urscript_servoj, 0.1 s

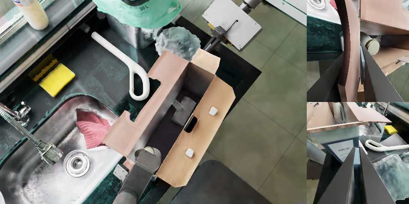R joints -10 45 144 50 -1 65 -119, 513 -338 190, 12 81 -57, 99 -14 1, 0. L joints -143 -98 148 -101 -43 99 -91, 428 51 207, 20 -44 -88, 14 -87 47, 9. Camera 357 86 940, 21 -25 -94, -76 -65 0
servoj([-0.1698, 0.7776, 2.5163, 0.8790, -0.0180, 1.1295, -2.0774]) # right
rq_move(255) # right
servoj([-2.4899, -1.7169, 2.5786, -1.7561, -0.7426, 1.7317, -1.5941]) # left
rq_move(227) # left

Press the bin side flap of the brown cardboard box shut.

servoj([-2.5028, -1.7140, 2.5673, -1.7726, -0.7577, 1.7528, -1.6038]) # left
rq_move(167) # left
